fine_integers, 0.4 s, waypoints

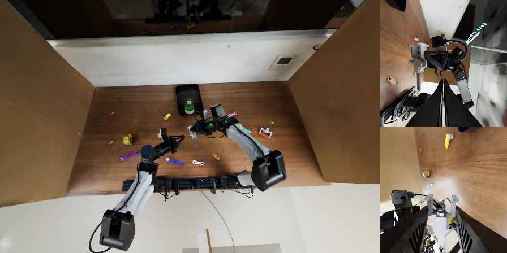R 290 -1 177, 3 78 -63, 1 -63 -78, 46. L 231 65 240, 49 -87 0, 16 9 98, 2. Camera 28 26 910, 37 0 -93, -4 -100 -1
28981,-80,17680,-22463,112,-406,4625,23131,6540,24049,14837,5391,2631,228

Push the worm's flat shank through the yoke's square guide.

35141,-581,11199,-27437,-2403,-2402,32,23097,6456,24333,14834,5261,2633,196
